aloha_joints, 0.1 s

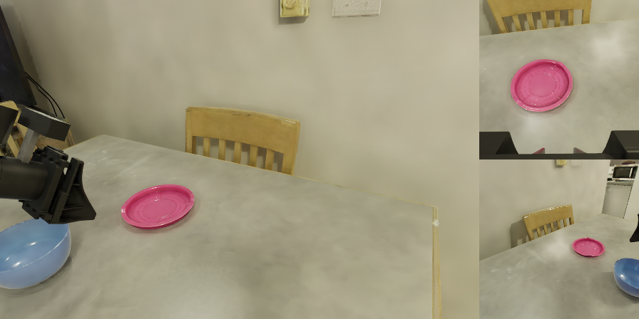R joints -4 105 67 2 -1 4, 490 -26 131, 81 -4 -58, -9 -99 -6, 35. Camera 283 -486 423, 76 48 -45, 51 -86 -6
[-0.065, 1.833, 1.171, 0.037, -0.017, 0.065, 0.47]

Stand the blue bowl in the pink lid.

[-0.038, 1.621, 0.871, 0.154, -0.100, 0.073, 0.54]
